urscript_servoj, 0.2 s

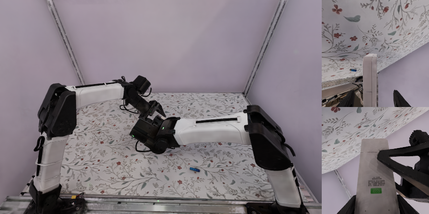R joints 71 122 96 -37 65 -89, 295 -1 169, 92 -11 -36, 29 84 46, 54. L joints -35 123 102 -44 38 -92, 342 22 132, -9 -69 -71, 75 -52 41, 54. Camera -175 -5 653, 76 3 -65, 3 -100 -2
servoj([1.2413, 2.1372, 1.6838, -0.6521, 1.1386, -1.5578]) # right
rq_move(103) # right
servoj([-0.6189, 2.1455, 1.7741, -0.7602, 0.6675, -1.6138]) # left
rq_move(104) # left

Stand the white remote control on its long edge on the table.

rq_move(170) # right
servoj([-0.6175, 2.1332, 1.7621, -0.7532, 0.6651, -1.6199]) # left
rq_move(105) # left
